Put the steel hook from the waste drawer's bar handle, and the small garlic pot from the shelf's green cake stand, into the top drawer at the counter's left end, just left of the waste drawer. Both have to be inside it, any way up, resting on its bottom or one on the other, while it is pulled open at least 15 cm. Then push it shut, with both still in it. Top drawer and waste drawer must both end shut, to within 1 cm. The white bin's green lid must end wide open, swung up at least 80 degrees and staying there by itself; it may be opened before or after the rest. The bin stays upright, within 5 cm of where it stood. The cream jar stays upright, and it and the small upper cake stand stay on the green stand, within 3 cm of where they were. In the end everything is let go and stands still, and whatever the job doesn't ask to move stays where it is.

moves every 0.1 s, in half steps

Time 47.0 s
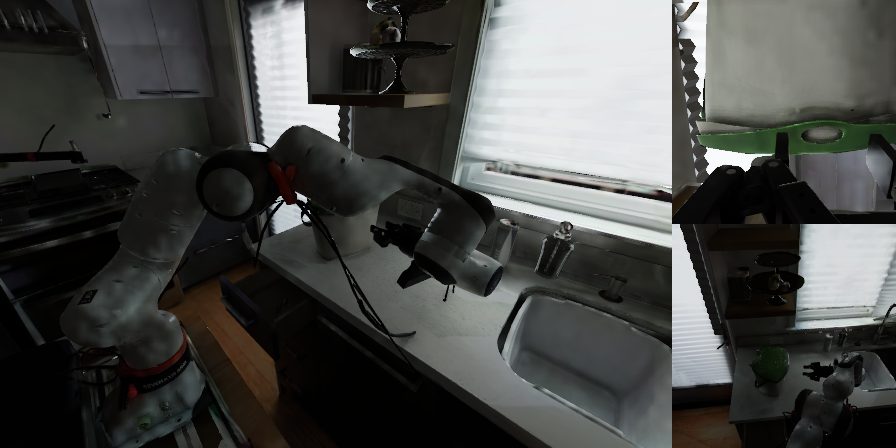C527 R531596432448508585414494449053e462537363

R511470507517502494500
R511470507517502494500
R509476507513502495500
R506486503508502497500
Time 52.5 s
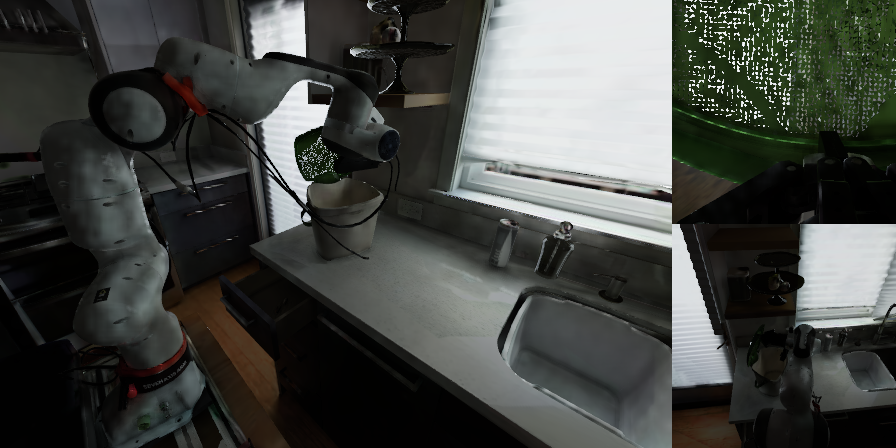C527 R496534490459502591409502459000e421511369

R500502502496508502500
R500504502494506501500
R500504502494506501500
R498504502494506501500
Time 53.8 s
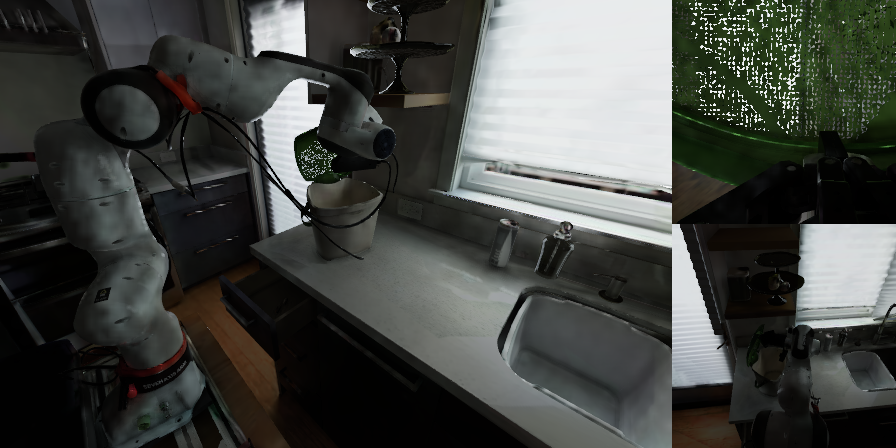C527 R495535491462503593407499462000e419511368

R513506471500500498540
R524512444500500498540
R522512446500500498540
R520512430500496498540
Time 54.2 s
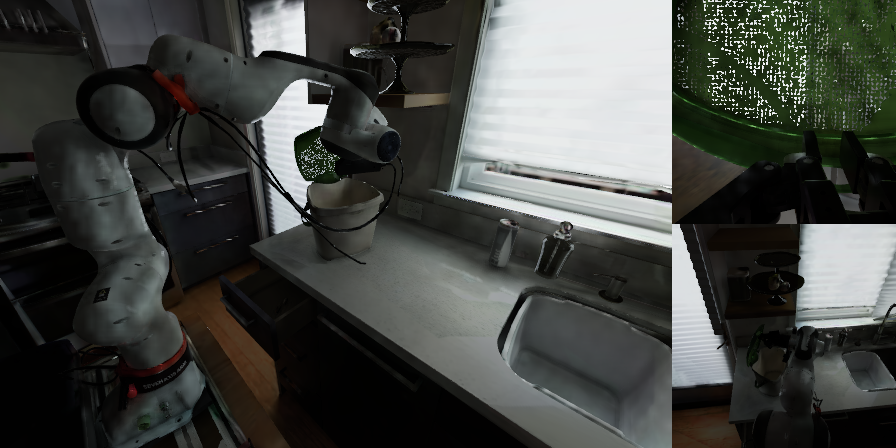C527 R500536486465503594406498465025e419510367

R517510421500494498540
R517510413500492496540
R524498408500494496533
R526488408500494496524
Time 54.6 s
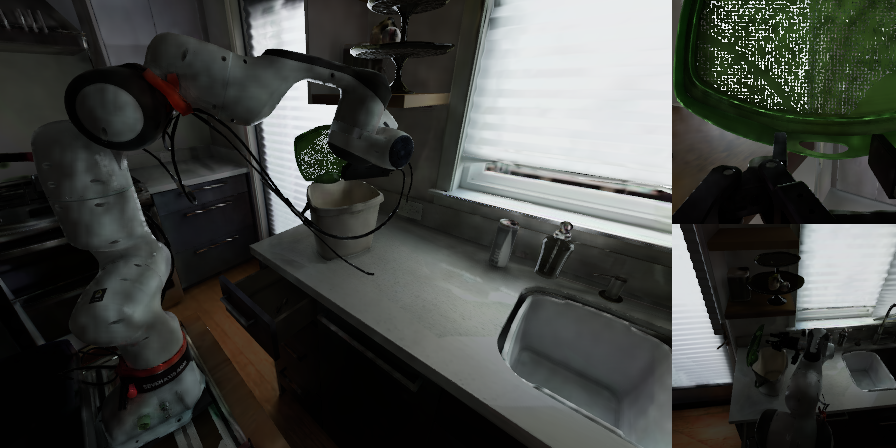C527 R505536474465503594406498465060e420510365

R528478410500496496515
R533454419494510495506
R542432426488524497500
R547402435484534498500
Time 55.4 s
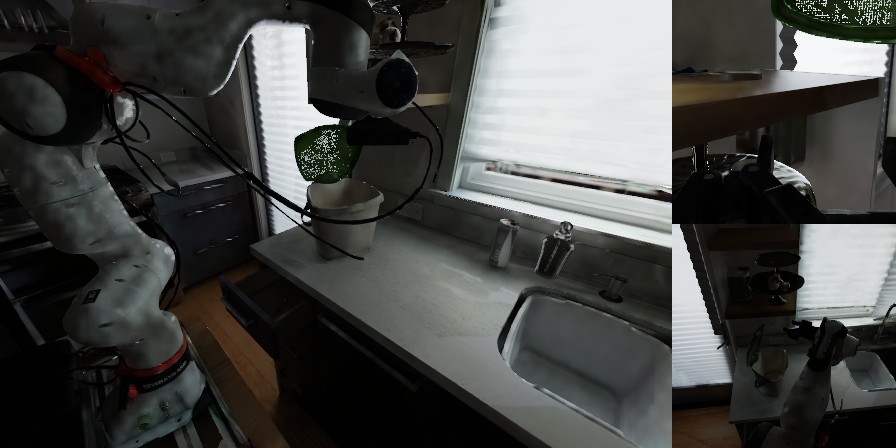C527 R520510453497512599400499497071e406507359

R558376468480548500500
R554374488482538500500
R548368505486530500500
R542368523488522501500
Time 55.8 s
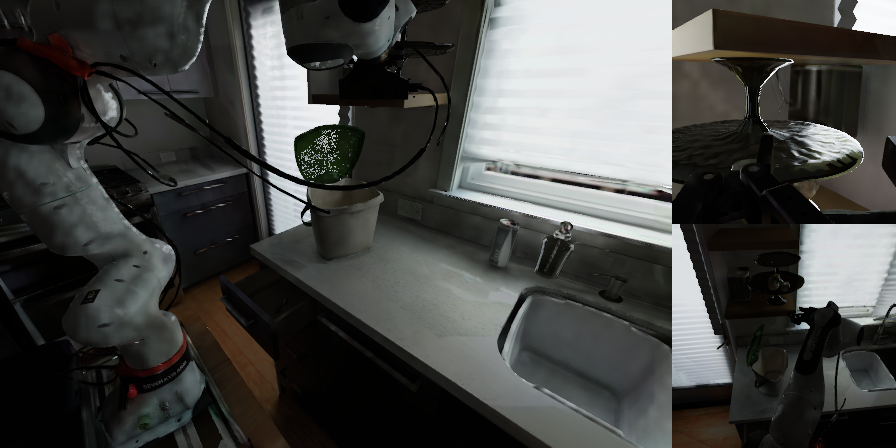C527 R524489449518519597402500518071e400507359

R543370533490518501500
R542388539492514503500
R544404539492512503500
R545432533494508501500
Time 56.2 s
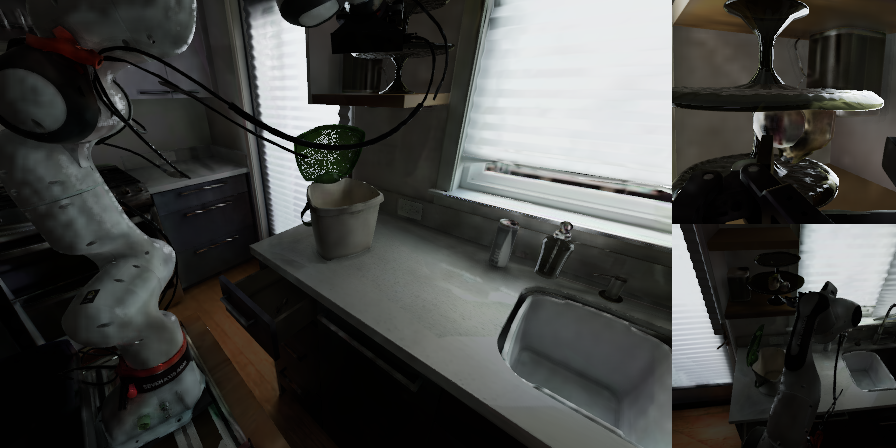C527 R525472453526522594404500526071e404507361

R543450527496506502500
R540474518
R537488512
R531498509
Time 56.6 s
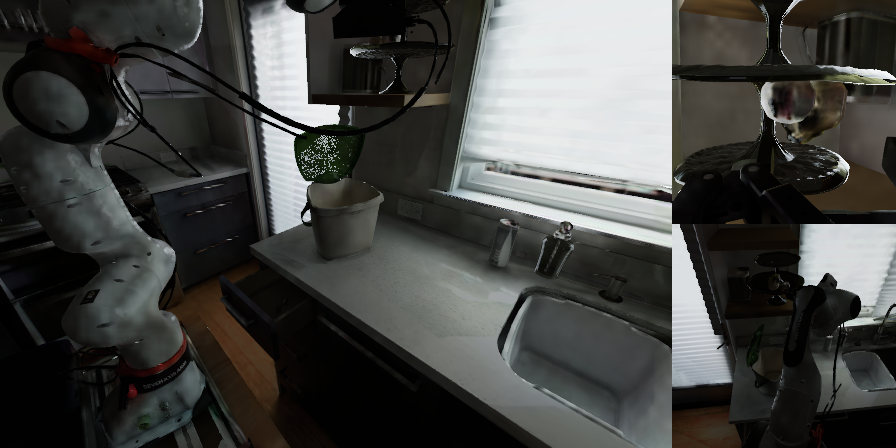C527 R527466455527522594404500528071e408508362

R527502509
R525504509
R523506509
R519504508
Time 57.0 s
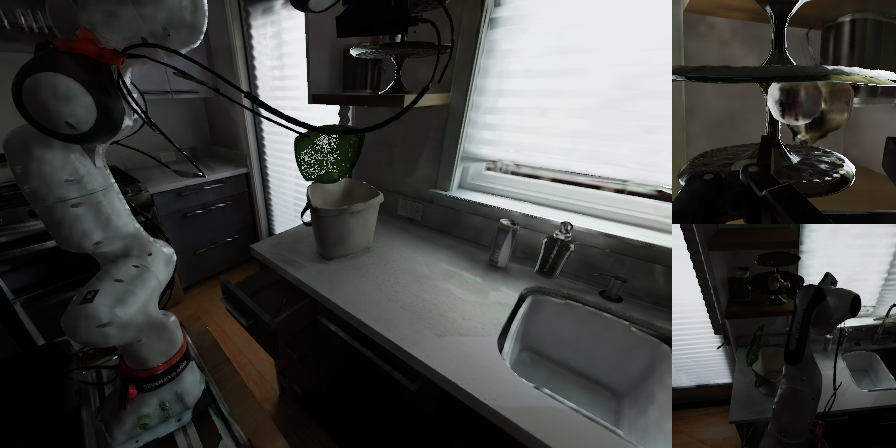C527 R529467455528523593404500529071e410508363

R513502505
R506500503
hold
R494498499
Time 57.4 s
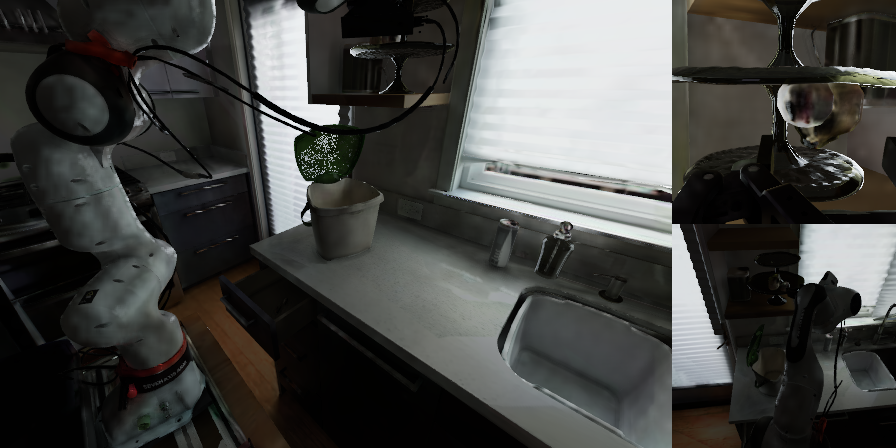C527 R531467456528523593404500529071e413509363

R492500499
R494502499
R494504499
R494506497
R494506497
R494506497
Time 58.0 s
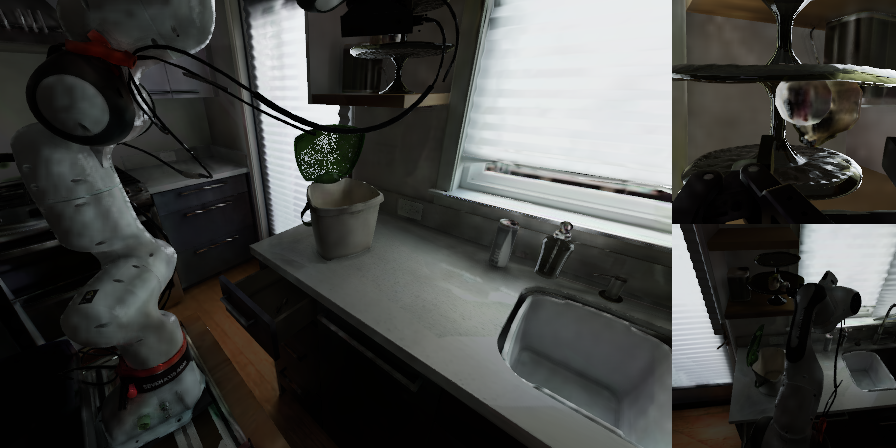C527 R531466456527523593404500528071e413509363

R496504498
R496504498
R498504498
R508510519
R520514540
R532520562
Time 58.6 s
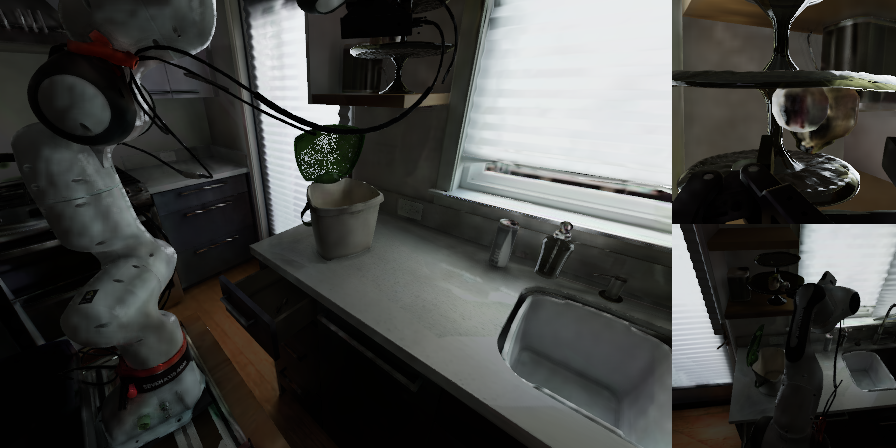C527 R531468458527525593404500527071e413509364

R542518575
R543508565
R542500561
R539492552504502496500
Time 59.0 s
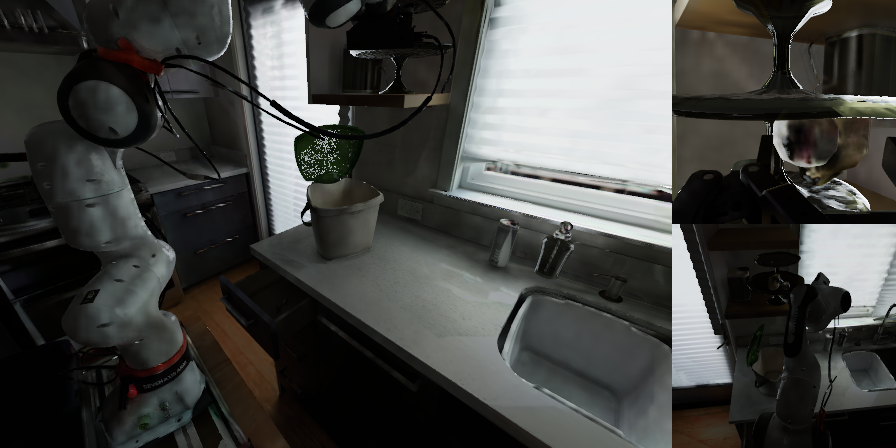C527 R534473466526527593404499527071e418510366

R534488542504504496500
R530486541506504497500
R528486541506502497500
R524488541506502497500
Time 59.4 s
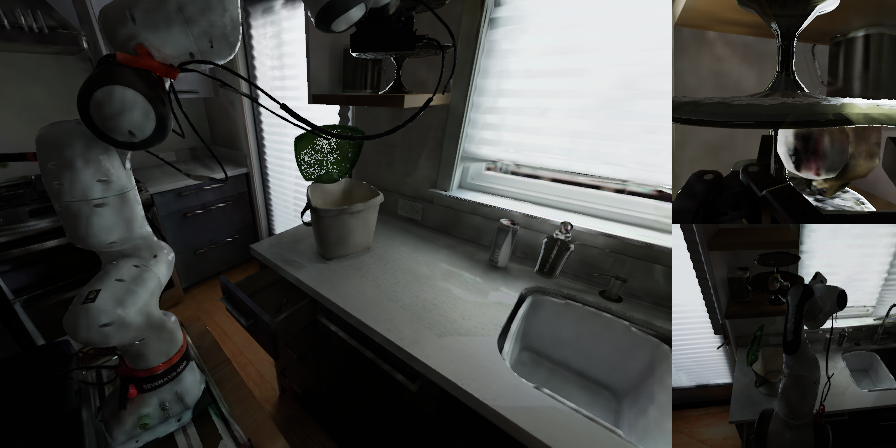C527 R536474470526527593404500527071e421511367

R524488537506502497500
R524488535506502499500
R522488535504504498500
R522488535504504498500
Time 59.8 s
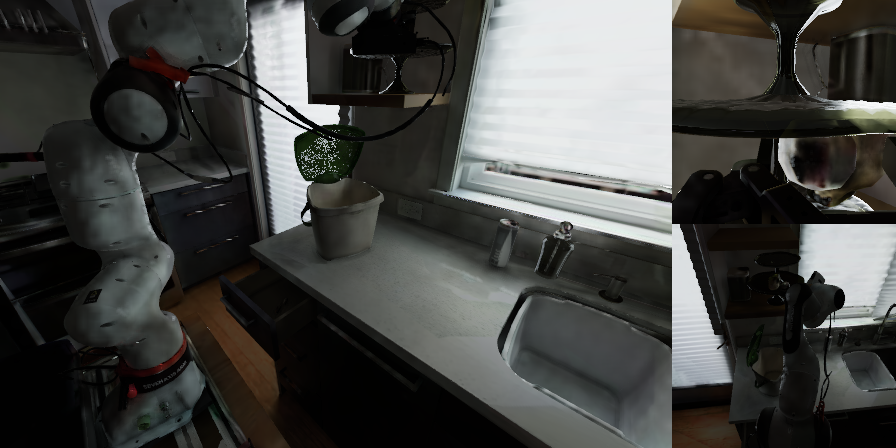C527 R537474473526527593404499527071e423512368

R520488534506504497500
R519486528506502497500
R518486522506502497500
R518486518506502497500
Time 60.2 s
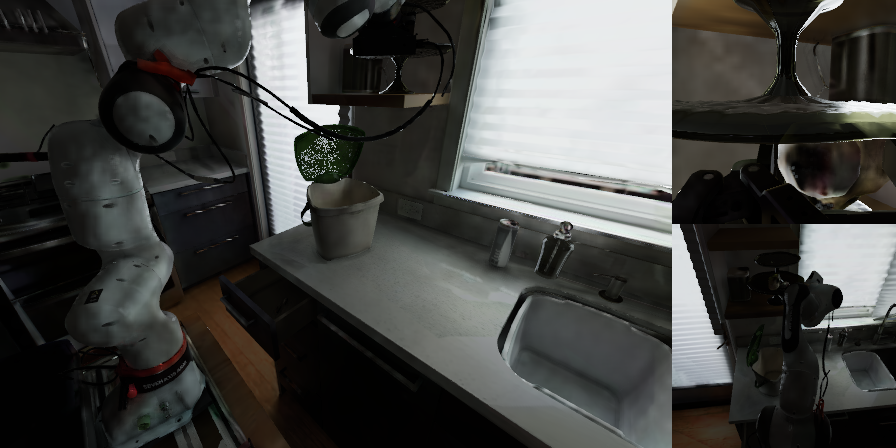C527 R538474475526527593404499527071e424512369

R516486516504502496500
R514486516504502496500
R514486516504502496500
R512488515
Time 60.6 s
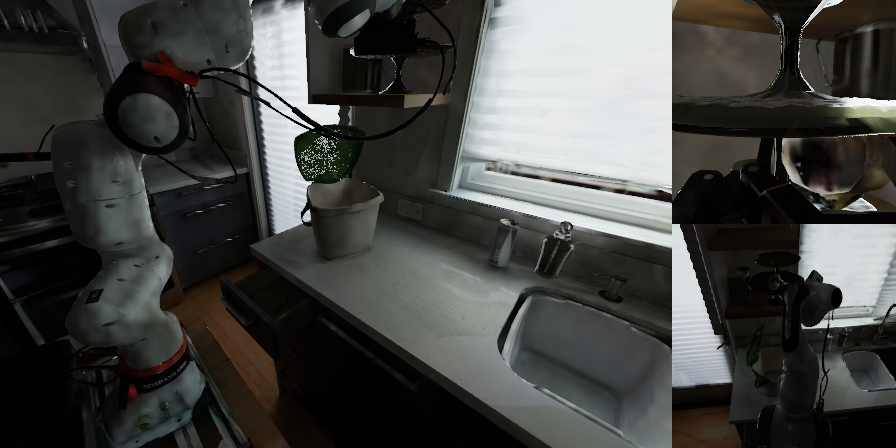C527 R538473476527525593404500528071e426513369

R511492511
R507496507
R504498500
hold
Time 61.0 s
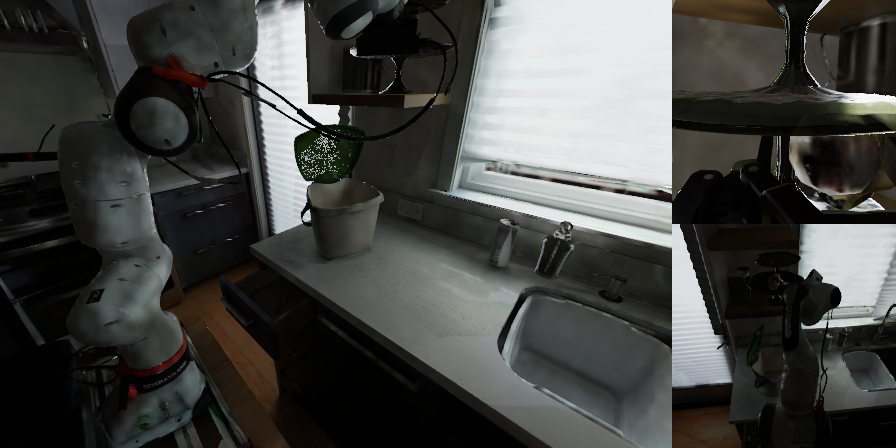C527 R540473477527524593404500528071e427513370

R496498498
R496500498
R496502498
R496504498
R496504498
R496504498
R496504498
R496504498
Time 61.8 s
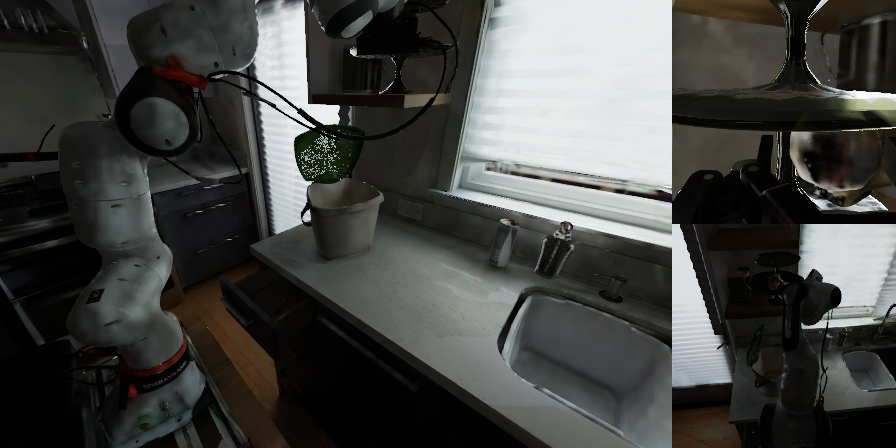C527 R540472477527524593404500528071e428513370

R496504498500500500460
R496504498500500500460
R496504498500500500460
R496502498500500500460
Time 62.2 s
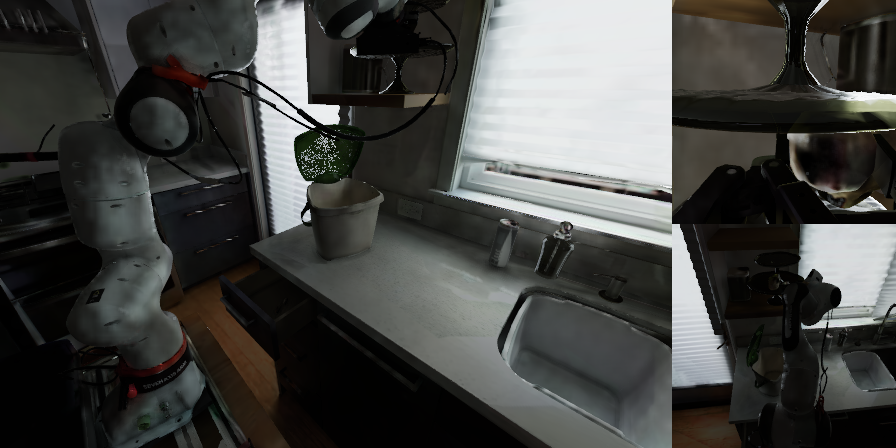C527 R540472477527524593404500528053e427513370

R496502498500500500460
R498502498500500500460
R500502498500500500460
hold
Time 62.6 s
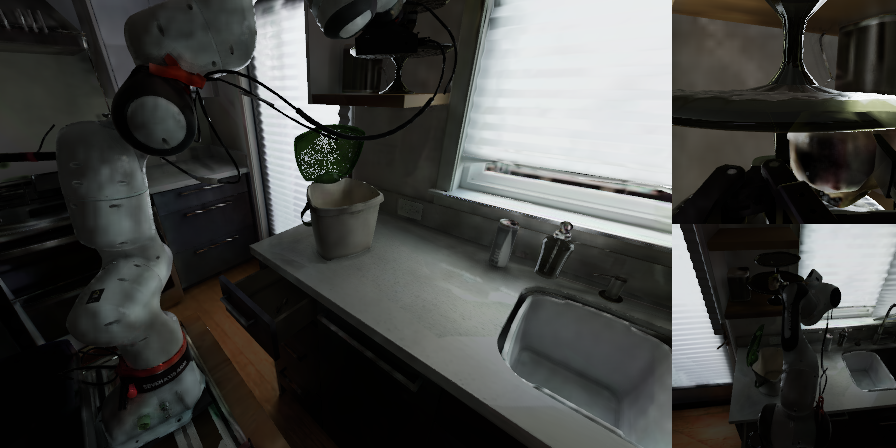C527 R539472477527524593404500528053e427513370

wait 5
R500486496
R499470492
R490468463
R479464437
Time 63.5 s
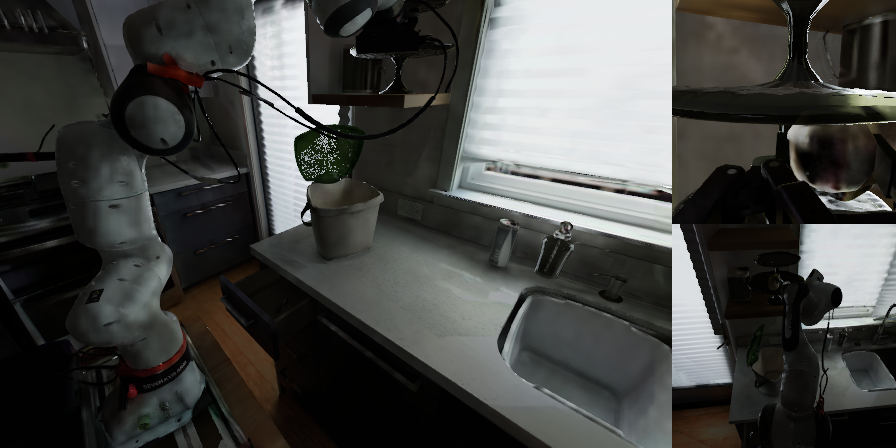C527 R540471475528524593404500529053e426513369

R473468429
R461478417
R449488416498496502490
R439496413
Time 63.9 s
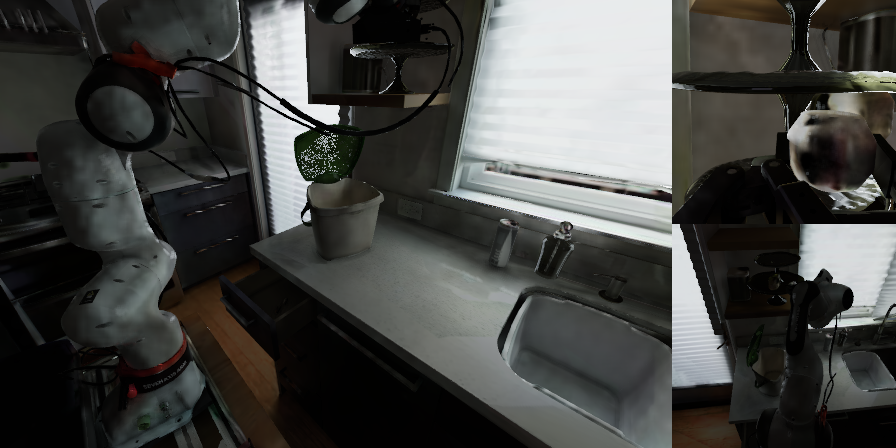C527 R537468463528524593404499530053e420511366

R449498436
R436510443490498501490
R425520452484496502490
R413528450477496504490
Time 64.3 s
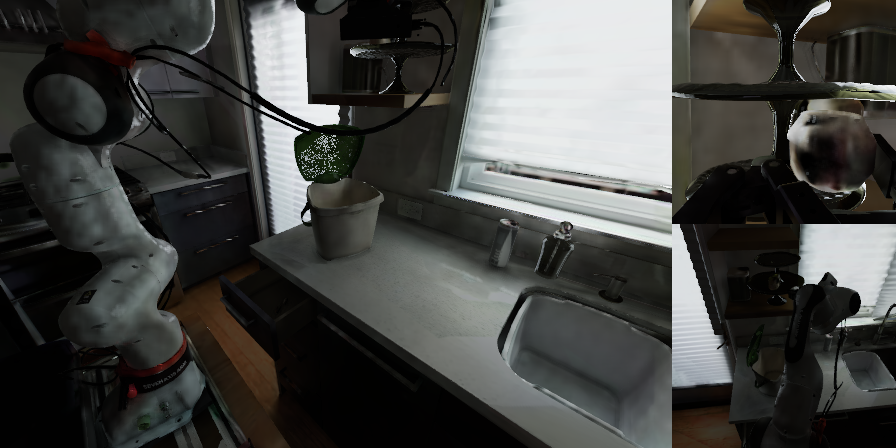C527 R530470455528528592404499529053e411508363

R430522458482496502490
R428526456477498504490
R424532456477500506490
R417538451473500507490
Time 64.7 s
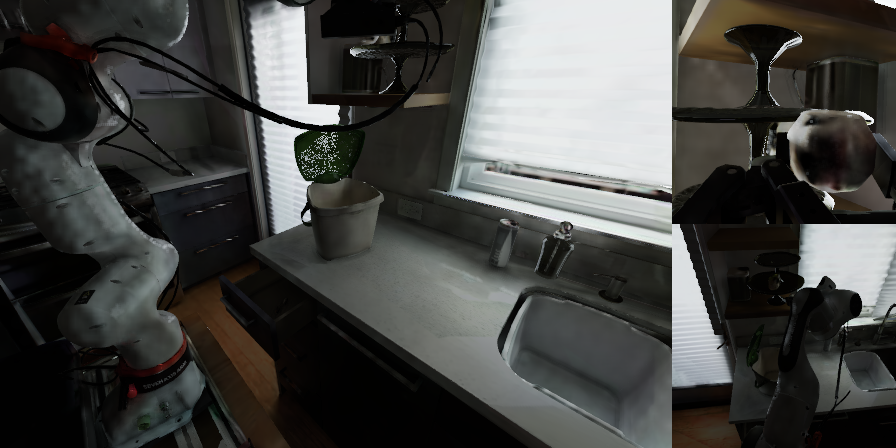C527 R520474450526537589404500528053e402507362

R432528458479502506490
R428526456479502506490
R424530456477502508490
R417536451475502509490
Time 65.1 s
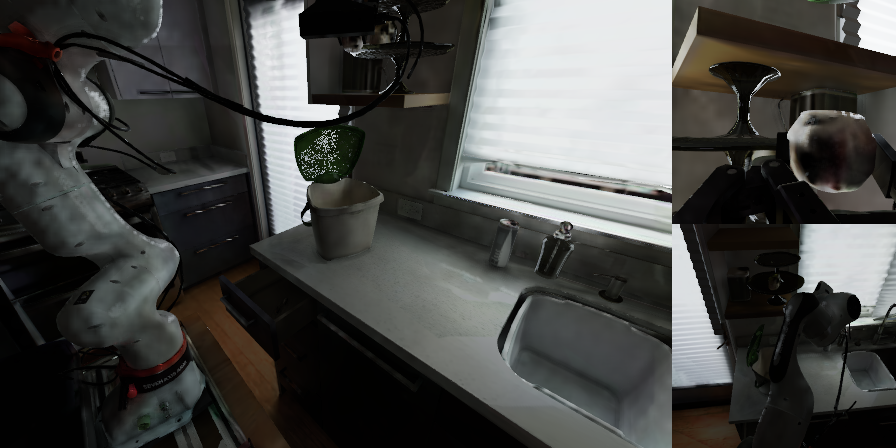C527 R510479445525546585404500528053e393508360

R434524459481502508490
R434522457481502506490
R436522457481502506490
R438524457479502506490
